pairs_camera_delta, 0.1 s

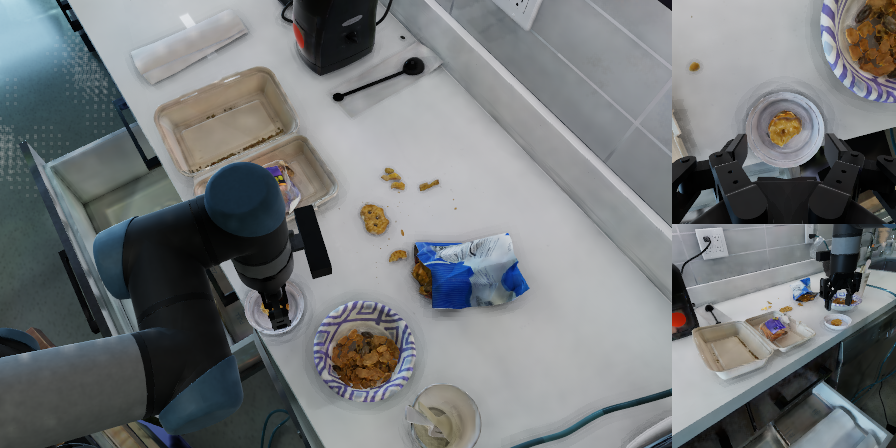R -92 104 780, 0 46 89, 28 85 -44, 69. Camera 815, 0 -46 -89

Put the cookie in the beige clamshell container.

position x=+1 y=-1 z=+0 rotation rx=+0.0 ry=-0.2 rz=-0.2 grip=+1
